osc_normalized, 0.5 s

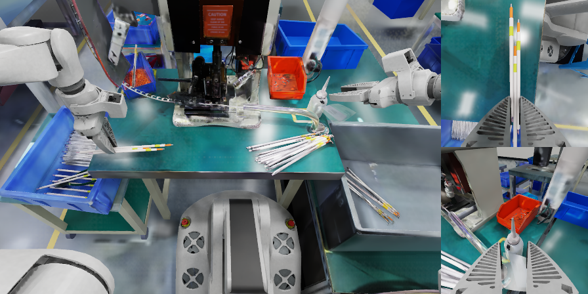R 617 -300 139, 62 48 -62, 61 -79 -1, 51. L 463 411 53, 0 0 -100, -100 -8 0, 17. Camera 23 76 660, 59 0 -81, 0 -100 0

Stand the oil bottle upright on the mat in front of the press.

[0.195, 0.163, -0.185, 0.000, 0.000, 0.000, 0.13, 0.036, 0.457, 0.016, 0.022, -0.044, 0.091, 1.00]
